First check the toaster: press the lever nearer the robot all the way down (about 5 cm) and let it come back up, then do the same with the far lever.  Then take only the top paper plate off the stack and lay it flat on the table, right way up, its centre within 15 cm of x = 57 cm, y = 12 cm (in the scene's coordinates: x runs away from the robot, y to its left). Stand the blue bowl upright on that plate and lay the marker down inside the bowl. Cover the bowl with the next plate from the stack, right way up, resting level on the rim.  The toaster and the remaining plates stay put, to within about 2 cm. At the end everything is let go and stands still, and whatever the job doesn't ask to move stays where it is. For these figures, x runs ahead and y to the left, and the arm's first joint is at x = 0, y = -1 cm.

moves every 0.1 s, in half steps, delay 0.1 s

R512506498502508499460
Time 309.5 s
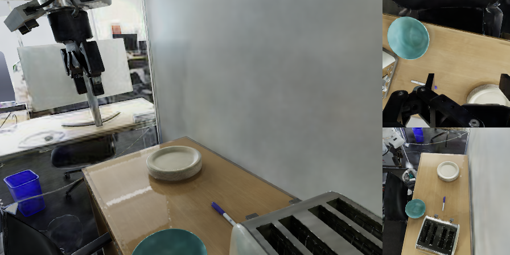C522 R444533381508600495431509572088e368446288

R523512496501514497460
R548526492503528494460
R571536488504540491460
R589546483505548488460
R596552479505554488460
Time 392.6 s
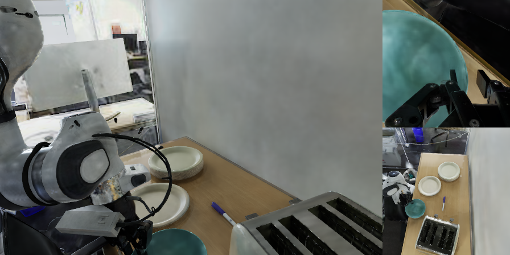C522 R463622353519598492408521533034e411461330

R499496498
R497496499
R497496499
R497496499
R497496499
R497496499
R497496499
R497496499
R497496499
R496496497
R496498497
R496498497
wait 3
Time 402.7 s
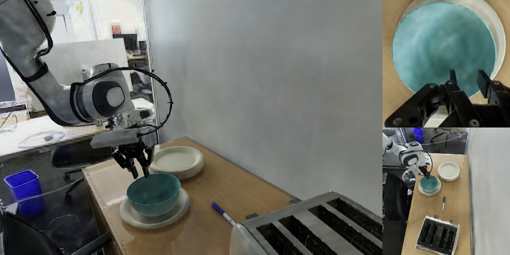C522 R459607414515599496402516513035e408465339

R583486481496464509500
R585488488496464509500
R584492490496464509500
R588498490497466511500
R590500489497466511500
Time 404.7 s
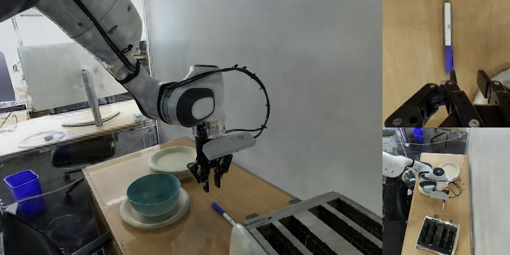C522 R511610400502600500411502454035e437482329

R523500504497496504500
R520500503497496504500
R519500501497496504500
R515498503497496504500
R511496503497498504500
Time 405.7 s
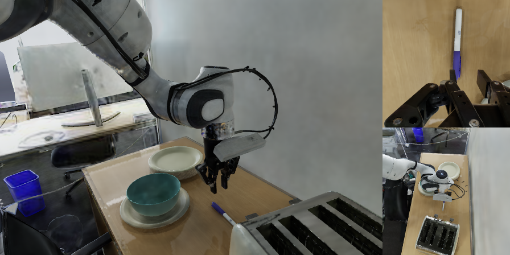C522 R515611400501600500413501451035e440486329

hold
hold
hold
hold
hold
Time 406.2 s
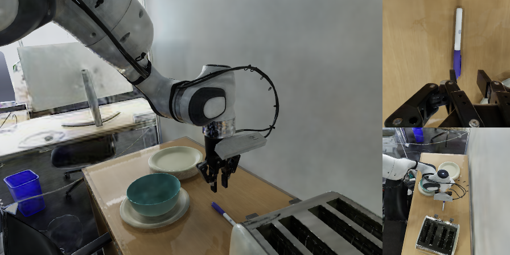C522 R515611400500600500413500451035e440487330

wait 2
R503518496500498500500
R505538493
R509564491500496500500
R513576491
R518566495501494497500
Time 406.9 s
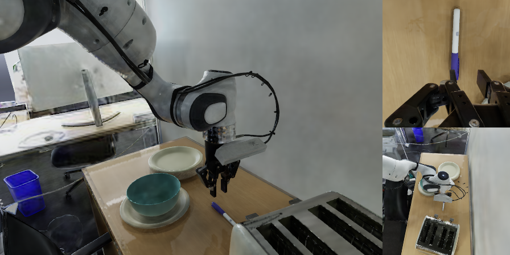C522 R515617399498600499413497451035e442489330

R518560499502496495500
R519550501501496493500
R518542504501496493500
R517532502501496493500
R517528502501496493500
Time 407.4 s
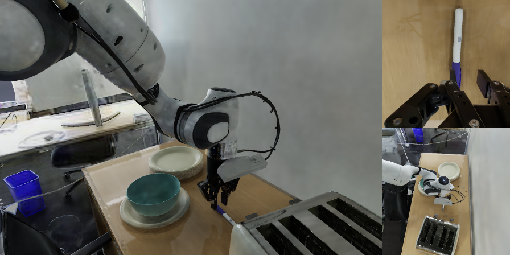C522 R515626398496600499413496450035e444496331

R517524502500496491500
R516524500500496491500
R516524500500496491500
R516526500500496491500
R514524501500496491500
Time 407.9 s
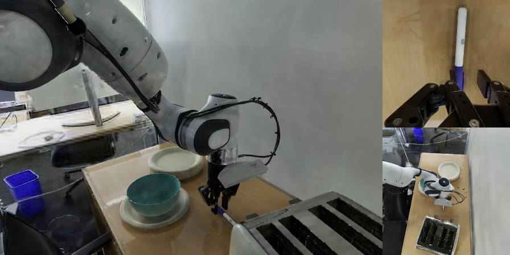C522 R515630399496600500413497450035e445498331

R514518501498496492500
R514512501498496492500
R514508501498496492500
R513504499498496492500
R512504500498496492500
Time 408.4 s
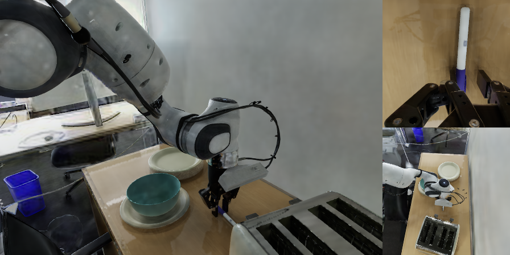C522 R515631399497600500413497450035e446500332

R511504499498496492500
R509504500499496494500
R505504502
hold
hold
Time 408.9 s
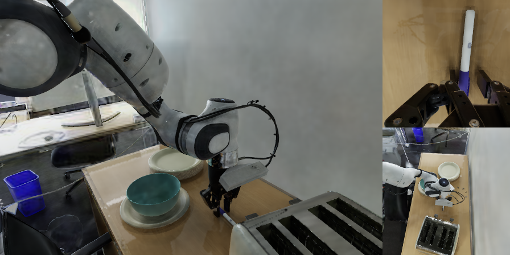C522 R517632399500600499414499449035e445500333

hold
hold
hold
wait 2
R499500498500500500464
R499500498500500500464
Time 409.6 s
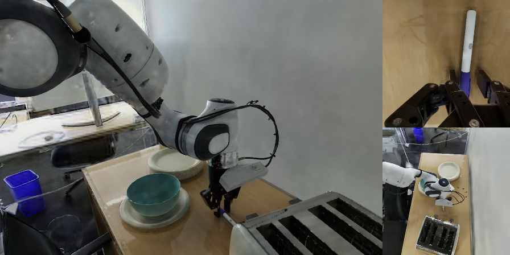C522 R517632399500600499414499448034e445500333

R499500498500500500468
R499498498500500500477
R499500498500500500486
R499500498500500500486
R499500498500502500486
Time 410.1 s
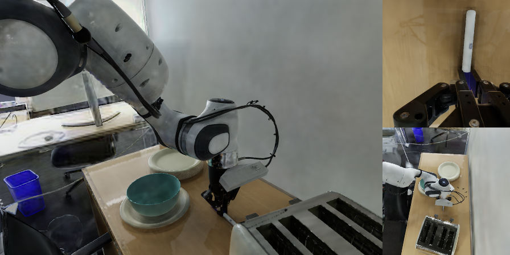C522 R517632399500600499414500448013e445499332

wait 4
R497476499
R498452501
R496412500
R493376499
R466360500499512503490
R437358503498524505490
R406390508498538508490
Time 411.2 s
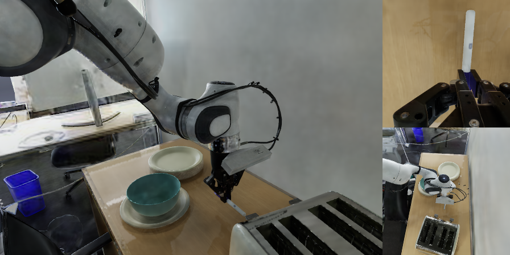C522 R519616401504600500413504452013e442491331

R385424511498548508490
R375458514498554508490
R373476515498556508490
R381484516498558505490
R390484515499558503490
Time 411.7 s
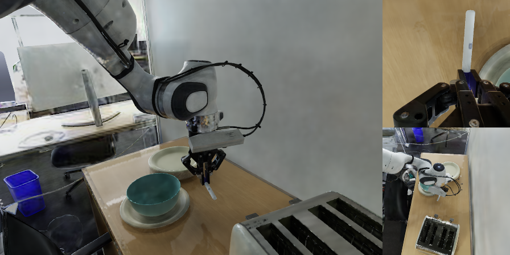C522 R503608405501600499403501476013e434480331

R392482516501560502490
R395478517501560502490
R395476517501560502490
R395476517500558500490
R396476519500558500490
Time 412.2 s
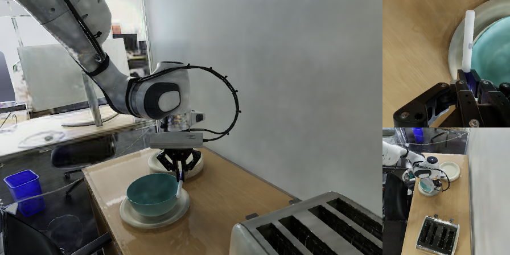C522 R484608411500600499401500514013e425474335

R396476519500558500490
R406488515501554502490
R415498512501550502490
R441522505501536502490
R463540500501524502490
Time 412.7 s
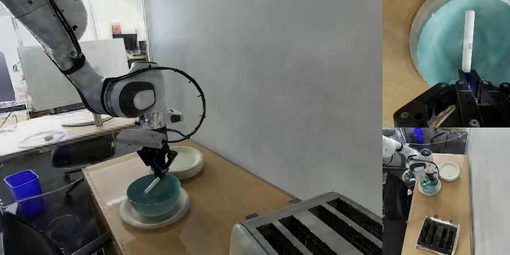C522 R469608415500600499409501541013e418470338

R480534497501516502490
R493540499501510502490
R496542502501508502490
R497542506501506502490
R495534507
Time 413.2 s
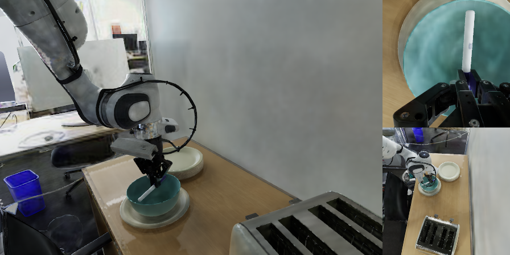C522 R466616414500600499412501547013e418472340

R494528510
R497522511
R498520513
R501520513
R501520513
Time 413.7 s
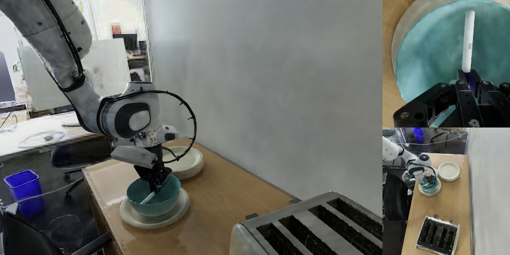C522 R465620413500600499412500547013e419475342

R502522512
R502518512
R503512514
R503506514
R502502515
